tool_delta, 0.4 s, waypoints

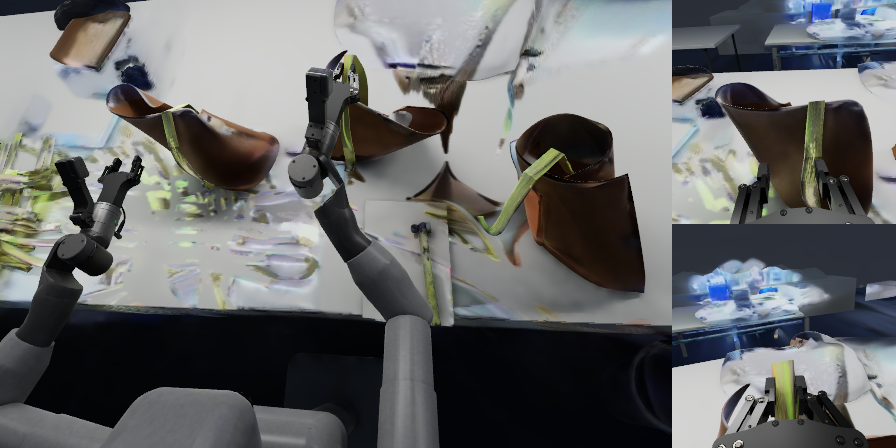R -61 566 589, 32 -7 95, 95 1 -32, 18. L -595 652 466, -4 20 98, 100 0 4, 44. Camera 1021, -13 91 39, 99 15 0

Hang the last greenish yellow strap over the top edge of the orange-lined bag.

R411500495497494498482 L500500500500500500501
